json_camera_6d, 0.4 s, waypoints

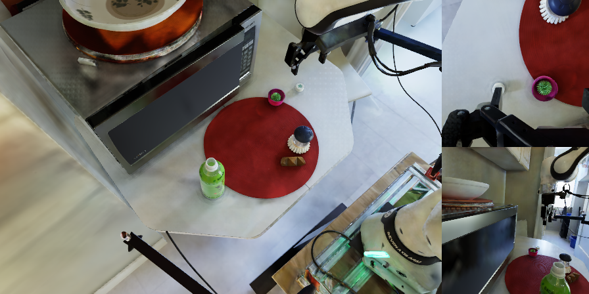R 247 -226 806, 7 52 85, -90 41 -17, 88. Camera 826, 0 -45 -89
{"arm": {"position": [0.247, -0.226, 0.806], "rotation": [0.435, 0.755, -0.490, -0.898, 0.406, -0.172], "gripper": 0.088}}

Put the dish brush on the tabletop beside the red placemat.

{"arm": {"position": [0.250, -0.058, 0.843], "rotation": [0.416, 0.701, -0.579, -0.905, 0.381, -0.189], "gripper": 0.088}}
